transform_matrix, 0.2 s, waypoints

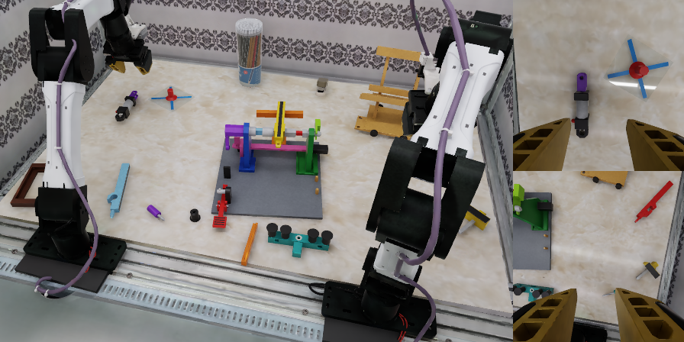R 234 -336 247, 41 7 -91, 18 -98 0, 35. L 497 380 121, 27 2 -96, 7 -100 0, 52. Camera -433 -181 755, 69 17 -70, 23 -97 -1
right matrix: 0.892 0.181 0.413 0.234 0.166 -0.983 0.073 -0.336 0.420 0.003 -0.908 0.247; gripper: 0.035
left matrix: 0.960 0.071 0.270 0.497 0.068 -0.997 0.022 0.380 0.271 -0.003 -0.963 0.121; gripper: 0.052

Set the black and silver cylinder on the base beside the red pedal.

right matrix: 0.892 0.181 0.414 0.235 0.166 -0.983 0.074 -0.335 0.420 0.003 -0.907 0.248; gripper: 0.036
left matrix: 0.953 0.053 0.297 0.506 0.045 -0.998 0.033 0.404 0.298 -0.018 -0.954 0.096
